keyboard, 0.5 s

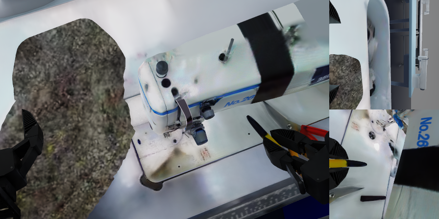R 194 702 199, -51 62 59, 77 3 64, 14. L -286 656 236, -22 29 93, 97 -1 23, 94. Camera 762, 0 94 35, 100 0 0

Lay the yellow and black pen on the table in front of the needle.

R> a82 f12 s55 i3 q29 j2 x14
